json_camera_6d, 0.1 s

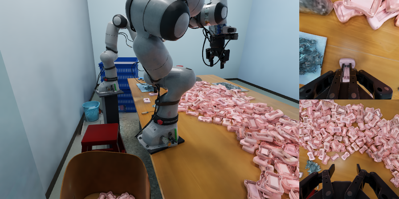R 383 -188 952, 15 89 44, 48 32 -82, 70. L 57 -75 1573, 0 93 37, 49 32 -81, 17. Camera 527, 0 -93 -36
{"right": {"position": [0.383, -0.188, 0.952], "rotation": [0.866, -0.333, 0.372, 0.475, 0.320, -0.820], "gripper": 0.070}, "left": {"position": [0.057, -0.075, 1.573], "rotation": [0.873, -0.177, 0.454, 0.487, 0.321, -0.812], "gripper": 0.017}}

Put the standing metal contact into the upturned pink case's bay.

{"right": {"position": [0.383, -0.188, 0.952], "rotation": [0.866, -0.334, 0.373, 0.475, 0.318, -0.820], "gripper": 0.070}, "left": {"position": [0.054, -0.077, 1.574], "rotation": [0.874, -0.179, 0.452, 0.486, 0.319, -0.813], "gripper": 0.000}}
